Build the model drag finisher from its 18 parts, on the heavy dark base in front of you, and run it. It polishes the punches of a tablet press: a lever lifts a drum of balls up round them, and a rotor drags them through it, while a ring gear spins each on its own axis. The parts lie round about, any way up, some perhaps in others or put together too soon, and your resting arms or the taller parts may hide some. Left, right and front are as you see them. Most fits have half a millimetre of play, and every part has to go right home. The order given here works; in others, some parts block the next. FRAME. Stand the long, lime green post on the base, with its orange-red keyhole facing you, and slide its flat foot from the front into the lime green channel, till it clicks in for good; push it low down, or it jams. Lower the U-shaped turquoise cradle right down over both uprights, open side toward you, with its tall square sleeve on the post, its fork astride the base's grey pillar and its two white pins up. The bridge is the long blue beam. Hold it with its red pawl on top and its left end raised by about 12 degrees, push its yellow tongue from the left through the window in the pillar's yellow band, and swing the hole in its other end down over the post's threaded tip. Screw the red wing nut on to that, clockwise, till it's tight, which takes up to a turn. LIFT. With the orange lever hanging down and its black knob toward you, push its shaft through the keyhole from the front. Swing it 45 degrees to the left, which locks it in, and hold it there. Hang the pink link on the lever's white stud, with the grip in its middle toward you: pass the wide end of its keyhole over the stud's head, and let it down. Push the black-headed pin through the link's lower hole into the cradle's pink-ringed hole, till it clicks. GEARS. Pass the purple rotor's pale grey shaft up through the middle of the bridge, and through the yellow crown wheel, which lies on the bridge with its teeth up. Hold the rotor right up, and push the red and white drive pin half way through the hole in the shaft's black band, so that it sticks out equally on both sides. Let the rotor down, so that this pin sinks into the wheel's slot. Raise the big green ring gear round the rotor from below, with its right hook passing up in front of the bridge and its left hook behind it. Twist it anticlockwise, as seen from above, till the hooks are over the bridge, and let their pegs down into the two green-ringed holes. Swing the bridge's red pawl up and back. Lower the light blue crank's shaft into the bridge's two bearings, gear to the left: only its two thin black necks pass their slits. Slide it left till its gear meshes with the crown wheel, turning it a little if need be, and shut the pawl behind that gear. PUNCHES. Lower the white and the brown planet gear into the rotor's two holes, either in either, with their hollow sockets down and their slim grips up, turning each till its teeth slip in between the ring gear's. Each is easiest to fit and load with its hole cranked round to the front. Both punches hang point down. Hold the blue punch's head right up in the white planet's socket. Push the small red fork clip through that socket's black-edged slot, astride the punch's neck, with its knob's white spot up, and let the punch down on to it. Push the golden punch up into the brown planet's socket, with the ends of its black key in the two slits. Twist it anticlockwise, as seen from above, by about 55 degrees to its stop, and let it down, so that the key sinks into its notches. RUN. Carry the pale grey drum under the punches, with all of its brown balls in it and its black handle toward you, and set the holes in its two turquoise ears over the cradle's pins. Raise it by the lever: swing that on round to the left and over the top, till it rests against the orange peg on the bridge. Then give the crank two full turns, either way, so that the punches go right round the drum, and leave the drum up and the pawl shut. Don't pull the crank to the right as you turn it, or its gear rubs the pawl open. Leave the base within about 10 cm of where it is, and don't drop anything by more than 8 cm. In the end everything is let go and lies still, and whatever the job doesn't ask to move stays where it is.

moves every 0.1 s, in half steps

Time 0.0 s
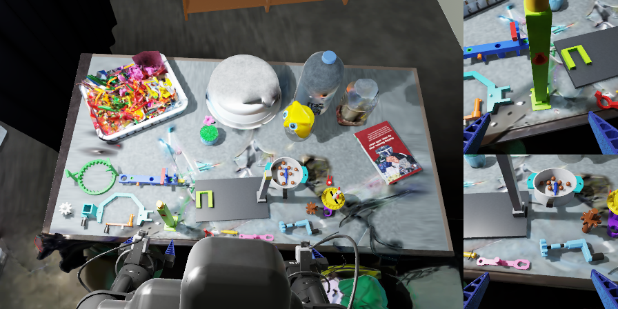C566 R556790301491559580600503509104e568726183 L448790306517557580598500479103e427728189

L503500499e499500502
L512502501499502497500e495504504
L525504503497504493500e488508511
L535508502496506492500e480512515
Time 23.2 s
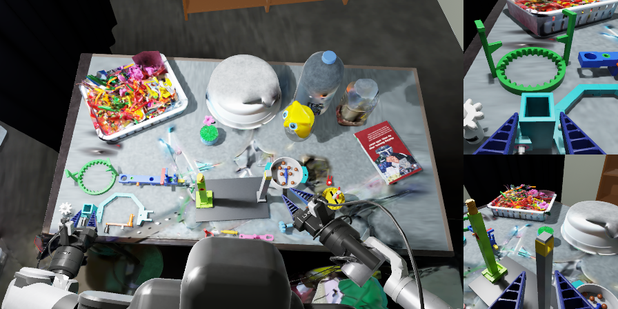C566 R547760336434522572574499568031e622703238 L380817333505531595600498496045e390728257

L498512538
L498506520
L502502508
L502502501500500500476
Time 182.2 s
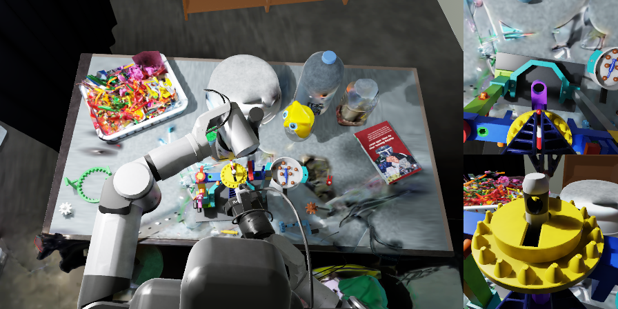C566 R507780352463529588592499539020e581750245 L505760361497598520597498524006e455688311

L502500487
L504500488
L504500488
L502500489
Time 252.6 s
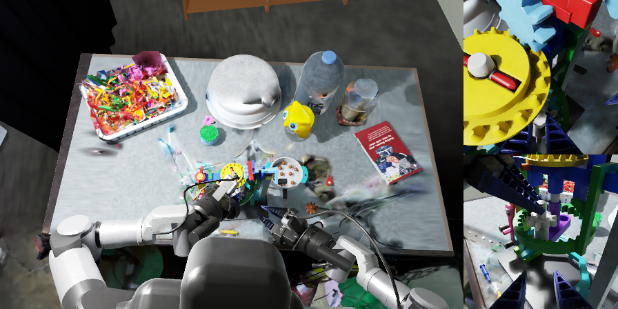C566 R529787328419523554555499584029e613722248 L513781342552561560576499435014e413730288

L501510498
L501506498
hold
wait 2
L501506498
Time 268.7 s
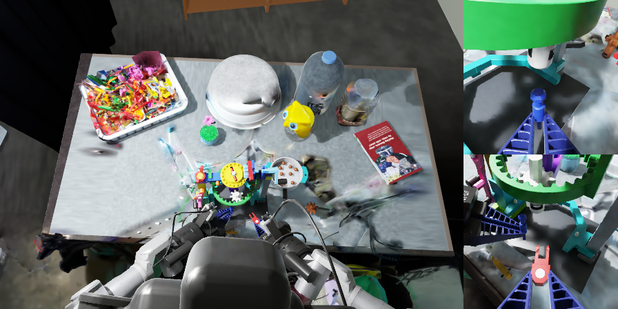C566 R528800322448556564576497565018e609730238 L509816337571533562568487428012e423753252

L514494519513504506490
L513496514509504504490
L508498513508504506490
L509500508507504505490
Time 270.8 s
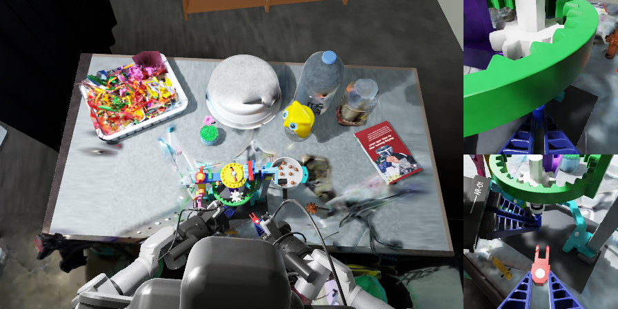C566 R528800322448556564576497565018e609730238 L513813341574530561563501423012e425753256

L500488500
L500488500
L500486500
L500484500
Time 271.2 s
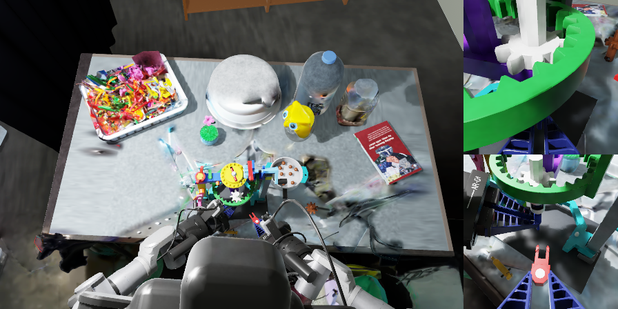C566 R528800322448556564576497565018e609730238 L513811341574530561563501423012e423753256

L501482498
L501484498
L501482498
L500484500
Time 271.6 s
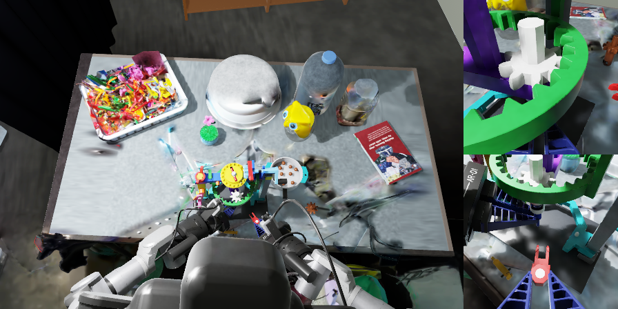C566 R528800322448556564576497565018e609730238 L513808341574530561563501423012e421752256

L500486500
L500492500
hold
hold
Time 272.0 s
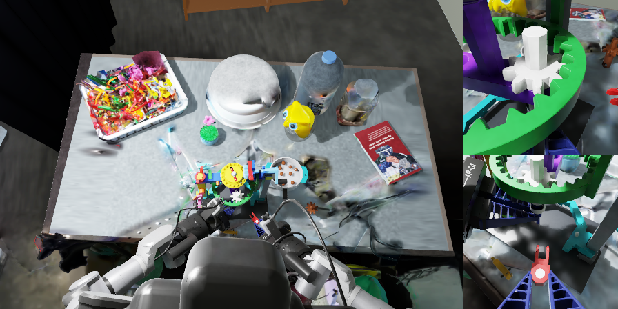C566 R528800322448556564576497565018e609730238 L513807341574530561563501423012e420751257

hold
R484498513
R469494524
R474494521
R480496515500502500490
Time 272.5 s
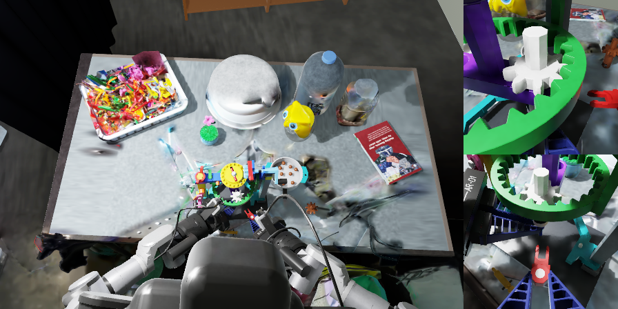C566 R524799326448556564576497564018e606733241 L513807341574530561563501423012e420751257

R480498515
R477494516501502503490
R484498513
R490500508
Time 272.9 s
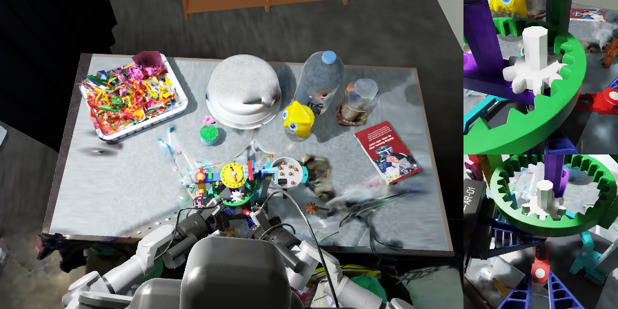C566 R520798329448556565577498564018e604735244 L513806341574530561563501423012e420751257

R492500509
R493500507
R493500510
R497500505
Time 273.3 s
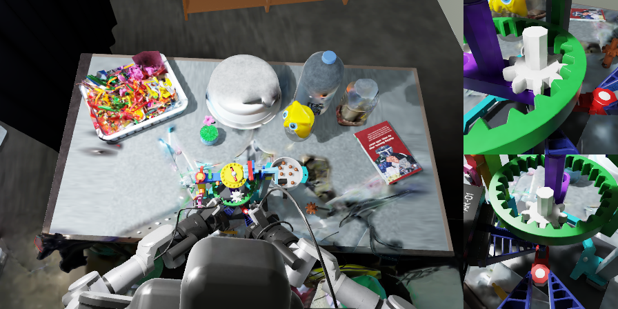C566 R519798330448556565577498563018e603736245 L513806341574530561563501423012e420751257

R497500505
R494500505
R493500507
R497500505
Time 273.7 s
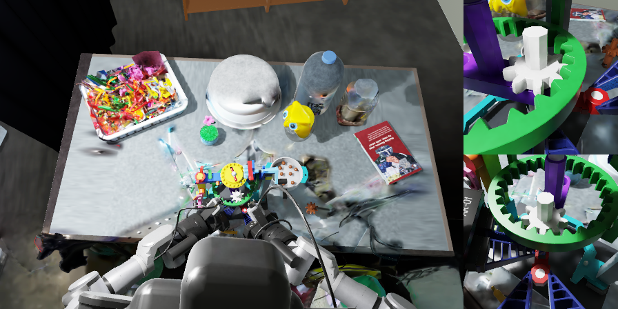C566 R518798332448556565577498563018e602737246 L513806341574530561563501423012e420751257

hold
hold
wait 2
R497502501500504500490
R495502504499504502490
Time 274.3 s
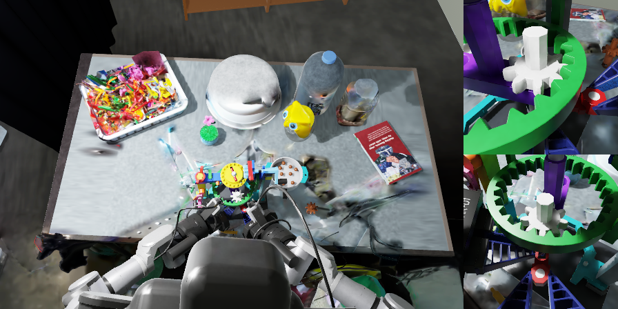C566 R517799332449556565578498563018e601737246 L513806341574530561563501423012e420751257

R497500505
R496498509
R494498508
R494498508
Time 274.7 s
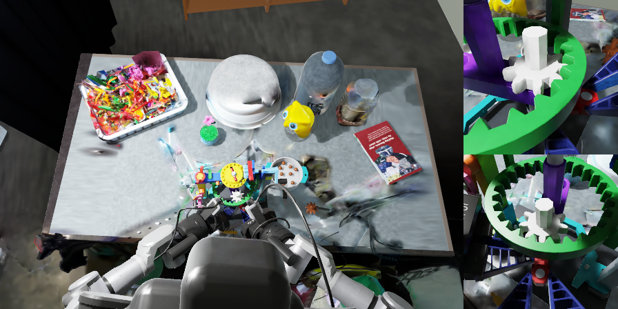C566 R516798333449556565578499562018e600738247 L513806341574530561563501423012e420751257

R498500503
hold
hold
hold
R497500505
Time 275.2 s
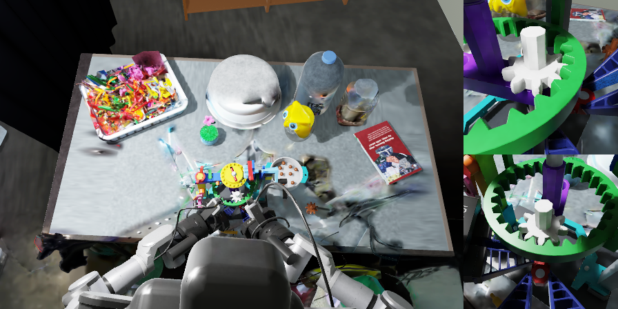C566 R516798334449556565578499562018e600738248 L513806341574530561563501423012e420751257

R494500508
R492498512
R493500510
R494500508
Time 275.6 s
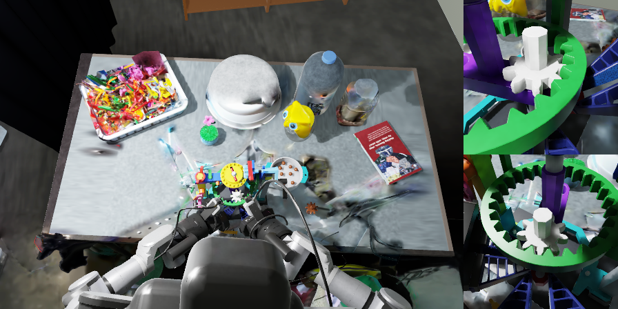C566 R515798336449556565578499562018e599739250 L513806341574530561563501423012e420751257

R495500507
R494498508
R495498507
R497500505
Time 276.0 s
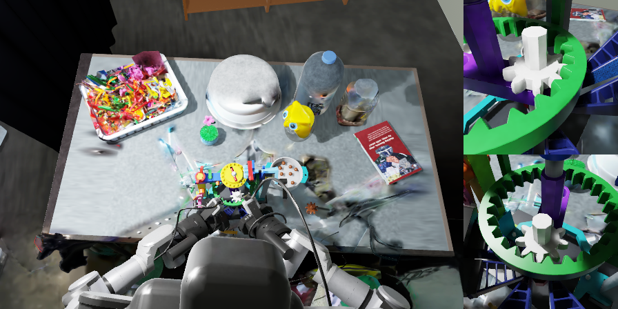C566 R514798337449556565578499562018e598739251 L513807341574530561564501423012e420751257

hold
hold
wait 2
L501502498
L501504498
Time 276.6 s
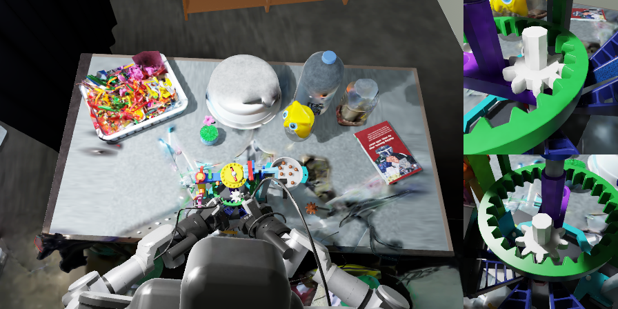C566 R514799337449556565578499562018e598739251 L513807341574530561564501423011e420751257

L501506498
L501506498
L499506497
L499504497
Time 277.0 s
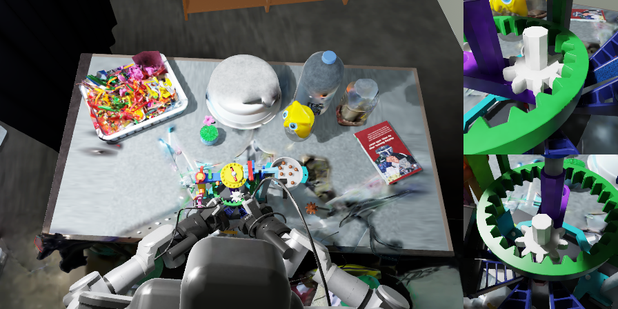C566 R514799337449556565578499562018e598739251 L513807341574530561564500423011e421752257

L499504497500502500514
L499504497500502500510
L498504499500500500507
L496504502
